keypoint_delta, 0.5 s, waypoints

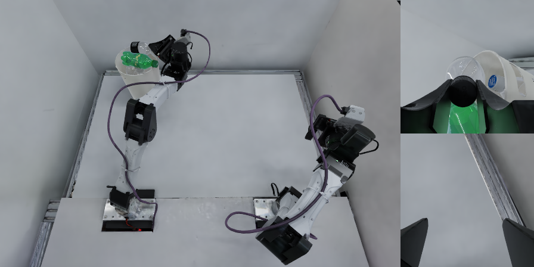R 447 693 392, 26 39 88, 95 5 -30, 88. L -201 658 788, -60 -4 80, 38 87 33, 29. Camera 956, 0 88 48, 100 0 0

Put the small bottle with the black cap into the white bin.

R500500500496500501505501498 L496508495492467493513518509
